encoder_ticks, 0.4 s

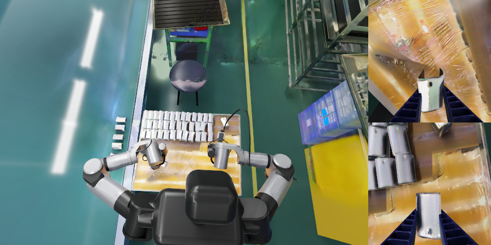R joints -60 -50 66 -123 -42 90 3, 355 -139 84, 40 -7 -92, -16 -99 0, 34. L joints -46 69 -54 -129 69 83 -45, 255 202 83, 0 0 -100, 91 -41 0, 34. Camera 68 48 1319, 34 2 -94, 4 -100 -1
1368,1481,2800,651,1567,3070,2086,34,1520,2838,1430,582,2830,2992,1535,34

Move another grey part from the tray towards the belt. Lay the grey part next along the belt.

1355,1493,2827,623,1573,3074,2092,27,1557,2897,1445,564,2838,2952,1555,27
